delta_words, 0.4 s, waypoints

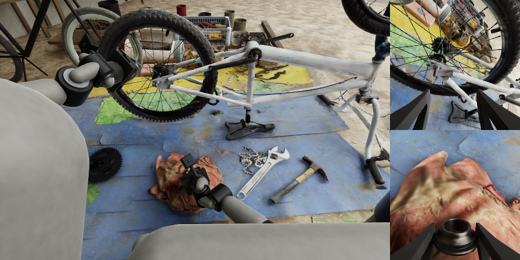R -44 693 419, -46 58 67, 82 -1 58, 43. L -205 289 554, 17 34 93, 74 -67 11, 50. Base. Camera 772, -1 72 70, 100 1 0

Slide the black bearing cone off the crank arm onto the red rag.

R right 1 down 6 away 1 tipaway 0 close 6 L down 2 away 1 tipleft 1 open 1 B500500499
